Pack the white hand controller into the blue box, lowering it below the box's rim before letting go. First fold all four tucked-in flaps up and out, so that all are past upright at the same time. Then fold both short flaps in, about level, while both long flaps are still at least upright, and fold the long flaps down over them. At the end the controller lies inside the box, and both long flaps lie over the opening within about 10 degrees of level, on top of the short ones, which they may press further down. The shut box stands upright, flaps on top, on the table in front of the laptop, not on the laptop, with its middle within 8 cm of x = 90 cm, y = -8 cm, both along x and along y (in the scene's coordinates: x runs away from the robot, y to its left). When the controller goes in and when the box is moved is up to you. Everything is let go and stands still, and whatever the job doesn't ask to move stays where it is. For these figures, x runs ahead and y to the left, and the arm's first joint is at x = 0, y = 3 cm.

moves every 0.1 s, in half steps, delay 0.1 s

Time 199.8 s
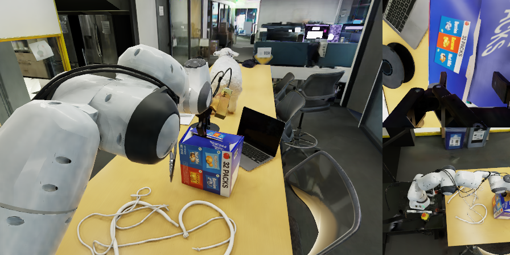C526 R519610471515590541473544414067e472533333

R477386380496502507517
R471392378493500508508
R471396378493500508500
R473432404494500506500
R477466431496500507500
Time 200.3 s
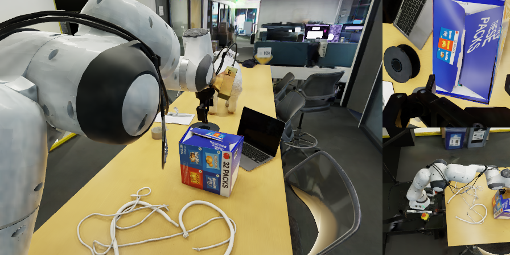C526 R519587456516589542472545415088e467517319

R477498456496500507500
R480514472496498507500
R484516480497498508500
R487510483497498508500
R490502486
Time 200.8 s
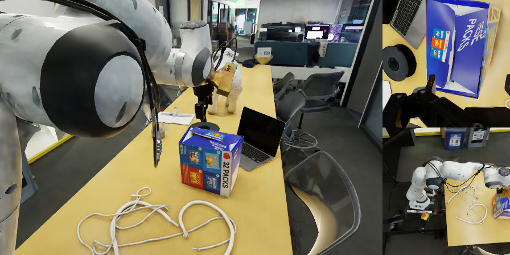C526 R517585450515590540471543414088e464513314

R493496489
R494494494
R495496496
hold
hold
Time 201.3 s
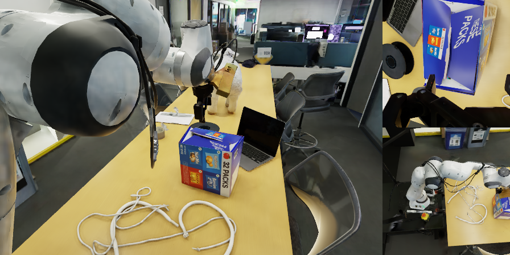C526 R516584449513591540471542414088e464512313

R502502501
R503502503
R503502503
R503502503
R503502503
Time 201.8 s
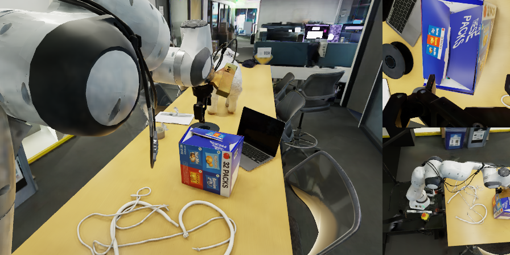C526 R516584449513591540471542414088e464512313

R501500503
R501500503
R501500504
R501500504
R501500503
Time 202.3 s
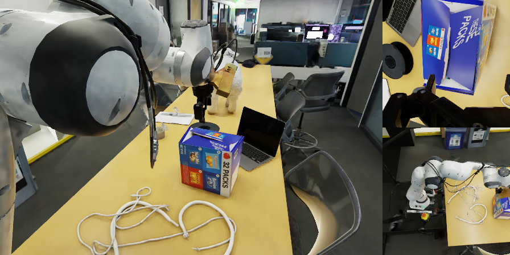C526 R516584449513591540471542414088e464512313

R501500504
R501500504
R501500504
R501500504
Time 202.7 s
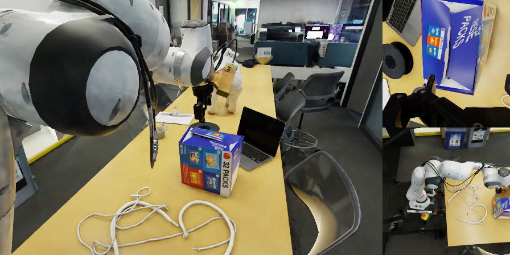C526 R516584449513591540471542414088e464512313

R501500504
hold
hold
hold
R501498503
R501500503
done
